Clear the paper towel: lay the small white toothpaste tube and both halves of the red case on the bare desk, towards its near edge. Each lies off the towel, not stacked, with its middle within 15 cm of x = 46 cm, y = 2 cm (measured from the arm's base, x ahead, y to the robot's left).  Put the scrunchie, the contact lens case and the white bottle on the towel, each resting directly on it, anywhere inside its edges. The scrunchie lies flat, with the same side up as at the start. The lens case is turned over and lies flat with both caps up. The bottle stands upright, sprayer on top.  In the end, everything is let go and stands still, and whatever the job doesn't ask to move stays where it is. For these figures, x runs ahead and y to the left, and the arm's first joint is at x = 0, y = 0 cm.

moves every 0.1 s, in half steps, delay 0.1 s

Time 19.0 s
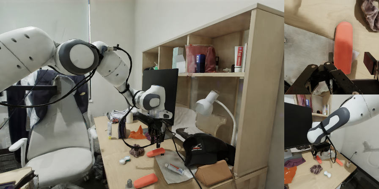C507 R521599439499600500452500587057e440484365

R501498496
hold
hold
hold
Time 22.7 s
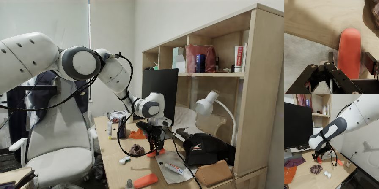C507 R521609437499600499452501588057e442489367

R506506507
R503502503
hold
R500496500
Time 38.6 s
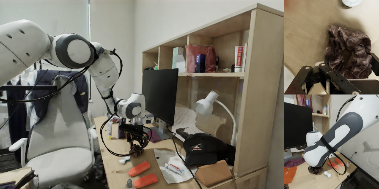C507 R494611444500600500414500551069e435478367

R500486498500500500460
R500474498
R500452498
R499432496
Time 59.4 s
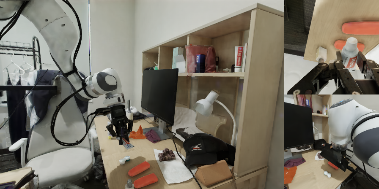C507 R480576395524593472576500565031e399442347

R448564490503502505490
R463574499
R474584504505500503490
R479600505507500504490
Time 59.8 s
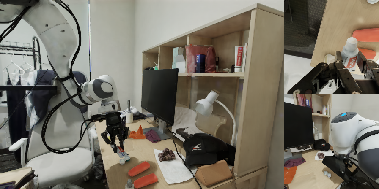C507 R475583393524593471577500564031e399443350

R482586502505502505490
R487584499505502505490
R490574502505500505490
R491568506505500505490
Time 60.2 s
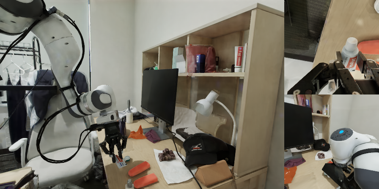C507 R474595393523593471577500564031e399448359

R493556506505500505490
R494548508505500505490
R494542510505498505490
R494536510505498505490
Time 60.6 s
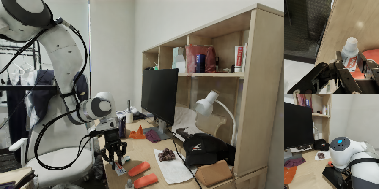C507 R474603393523593471577500563031e401453364

R494532508505498505490
R494526508507500504490
R493524506507500504490
R493524506507500504490
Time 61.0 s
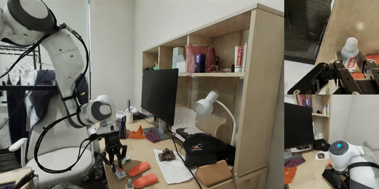C507 R474606393524593471577500564031e401455367

R491524506505500505490
R491520506505500505490
R492516508505500505490
R492512508507500504490
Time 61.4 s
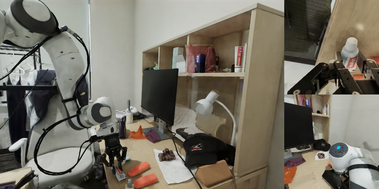C507 R474608393524593471577500564031e402457369

R492510508507500504490
R491508506507500504490
R491508504507500504490
R492506502505498505490
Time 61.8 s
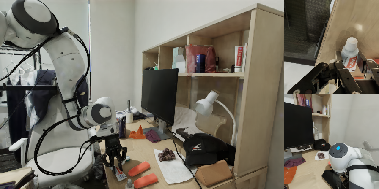C507 R474609393524593472577500563031e402457369

R494504499
R493502497
R493500497
R493498497
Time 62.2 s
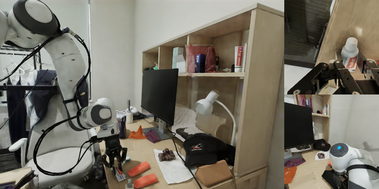C507 R474610394522594474577500564031e403457369

R496496499
R498496499
R498496500
R498494500
R498494500
R498496500
R498496499
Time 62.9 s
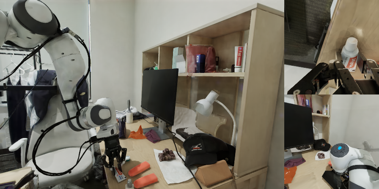C507 R473610394522594474577500564031e403457369

hold
hold
hold
hold
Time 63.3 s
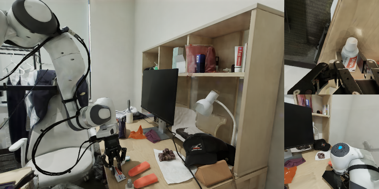C507 R473610394522594474577500564031e403457368

hold
R502500500498500500517
R502498500498500500517
R502498500498500500517
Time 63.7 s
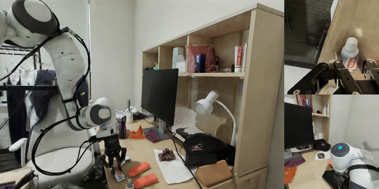C507 R473610394522594474577500564035e403457368

R502498500498500500510
R503476503
R504454507495500497500
R511434538488496491513
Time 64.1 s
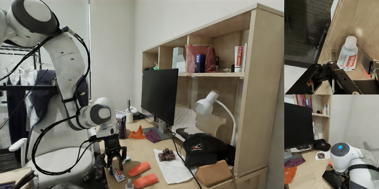C507 R473608394521594474577500564048e402456368

R517422570479490482513
R522440591474488475524
R525466597473490471514
R530490585475492471512
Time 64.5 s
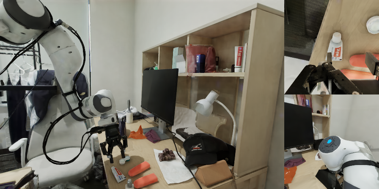C507 R473599403527591468573502568066e397454367

R536506557479494474500
R541518544482496475512
R539522536482496477513
R537520536485496479510
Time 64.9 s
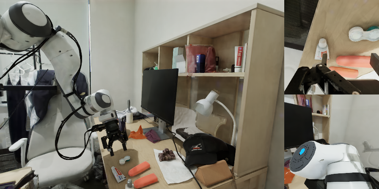C507 R474598412535586462571502570080e393459373

R533520535487496480500
R528518532489496480500
R525516529490498482500
R523514527490498484500
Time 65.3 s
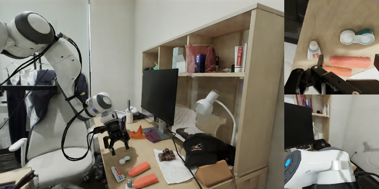C507 R476600416540582459569502572086e392464378

R522514526490498484500
R521514526490498484500
R520512522492498485500
R516512517495498487500
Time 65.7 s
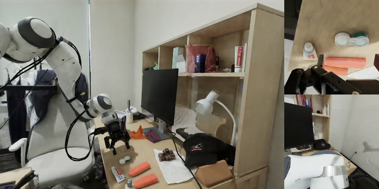C507 R477601418542580457569502573086e391467380

R515510511495500489500
R514508507495500489500
R514506507495500489500
R512506507498500490500
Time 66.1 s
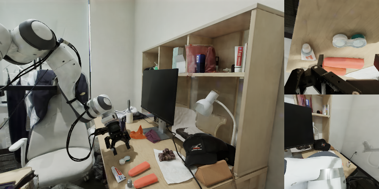C507 R478601419544579457568502573086e390469382

R510508508498500492500
R507506504499500494500
R503504503
hold
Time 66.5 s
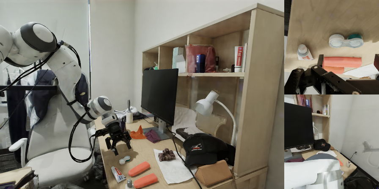C507 R479602420547577456568500573086e390471383

hold
hold
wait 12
R499500496
R499500496
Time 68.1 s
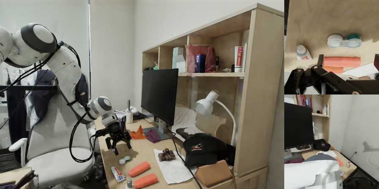C507 R479602421547576456568500573086e390471383

R499500496
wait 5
R501516498
R503526495500502500500
R504534493
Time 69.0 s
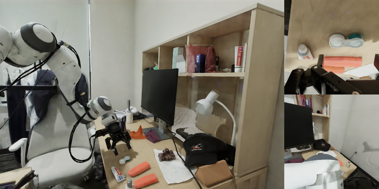C507 R479602419547576455569500573086e390471383

R506532499
R506538501
R507540504
R508542506
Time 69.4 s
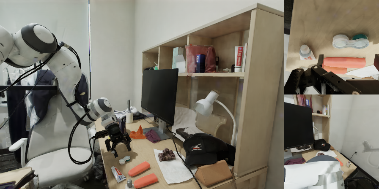C507 R479604418546576454569501572086e390472383

R508540508
R508540508
R508540508
R507536511
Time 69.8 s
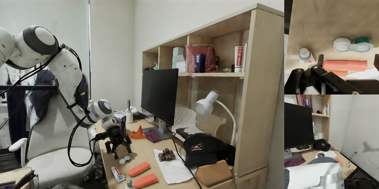C507 R480606417546576454569502573086e391473384

R507532513
R505528513
R506526515
R504524516
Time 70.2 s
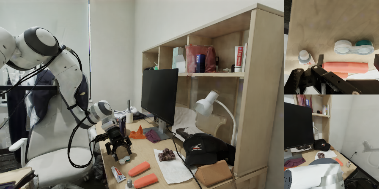C507 R480607416547576454569502573086e391474385

R504524516
R505522513
R505516511
R504510507
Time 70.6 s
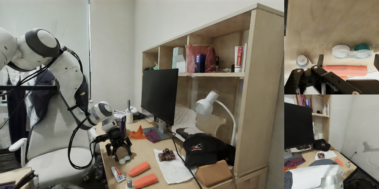C507 R480610417547576455569500572086e392476385

R501504504
hold
R498496500
R498496499
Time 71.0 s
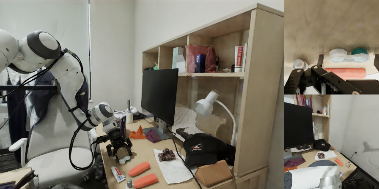C507 R481611418547576456569500572086e392477386

R498496499
R497496497
R497496497
R497496497
R497496497
R497496497
R497496497
R497496497
R497496497
R497496497
R497496497
R497498497
R497498497
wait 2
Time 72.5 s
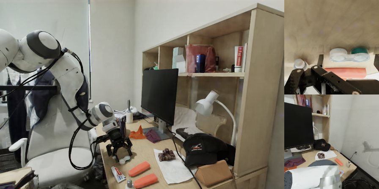C507 R480611418546577456570500572086e392477386

hold
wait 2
R500500500498500500460
R500500500498500500460
R500500500500500500460
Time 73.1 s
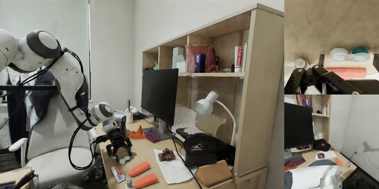C507 R480610418546577456569500572078e392476386

R500498500500500500460
R500500500500500500460
R500500500500500500460
R500490500500500500460
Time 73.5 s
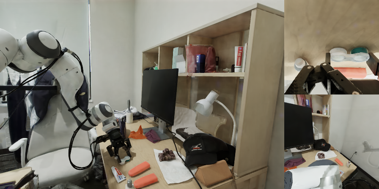C507 R480610418546577456569500572066e392476386

R500480500
R500466500
R501454498
R501460498
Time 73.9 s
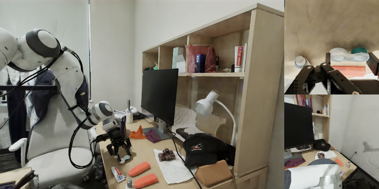C507 R480608418546577456569500572066e392475385

R503472495
R503484495
R504492493
R505494495
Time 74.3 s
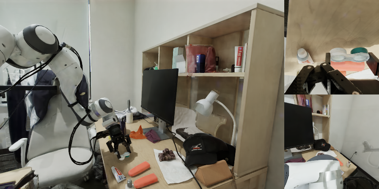C507 R480605419545578456570500572066e392472383

R505494497
R506494499
R506496499
R504498499
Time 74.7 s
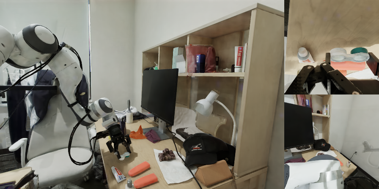C507 R480604418545577456570500572066e391472383

hold
hold
hold
hold
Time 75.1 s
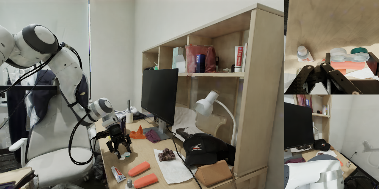C507 R480604418546577455569501572066e391472383

R501500504511506510490
R501502506521512520490
R500502508532518530490
R499506513540520538490
R497504513542520539490
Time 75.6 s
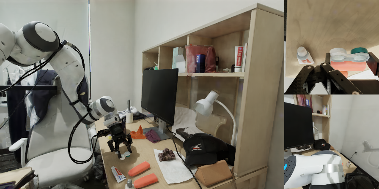C507 R481604418539582459573500569066e395469381

R493504516544520539490
R490504517546518537490
R488504519548518536490
R490504519547518534490
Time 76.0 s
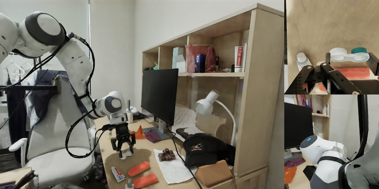C507 R482604419520594473579500561066e406464374

R492502518547520532490
R494502518548520530490
R496502517548520528490
R498502517547520526490
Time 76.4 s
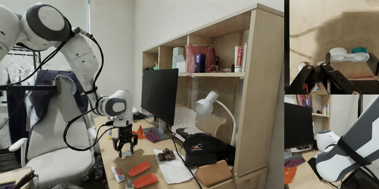C507 R481605421503600493584501554066e415460366

R500502516547520526490
R502500516549522523490
R504500516548522522490
R505502513548522522490
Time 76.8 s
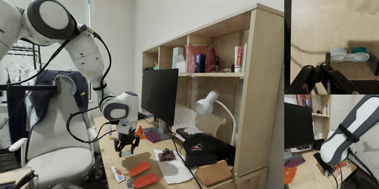C507 R480605423490598516588501547066e424459358

R507502513548522520490
R509504512549524517490
R513508513549524517490
R513516513549524515490
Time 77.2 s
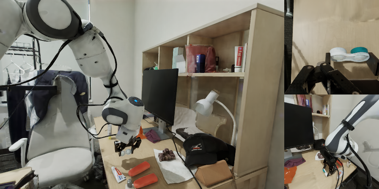C507 R479604424482590540592501539066e433459349

R516522515549524515490
R516526517547524516490
R517528519544524514490
R517522521538520514490
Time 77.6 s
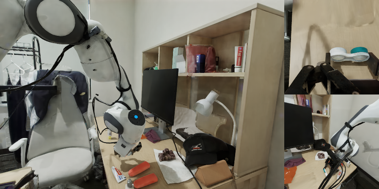C507 R479605424481577561595499531065e442463340

R520520524529518510490
R522520526525516509490
R521516526518514506490
R520512524514512505490
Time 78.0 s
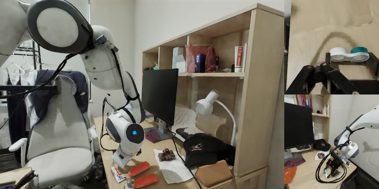C507 R479608424481569570596499527065e448467334

R522508522512510505490
R523504519509510504490
R523502517509510504490
R522502513507510504490
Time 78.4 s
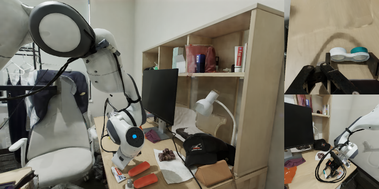C507 R479609426481567572597499526065e450469334

R519504510507510504490
R514506507505506503490
R507504504
hold
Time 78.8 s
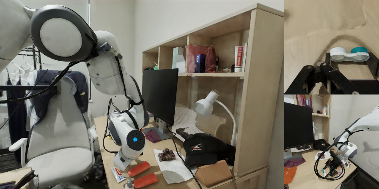C507 R481610427483564575598500522065e451471333

hold
R496498501
R496498499
R497498497
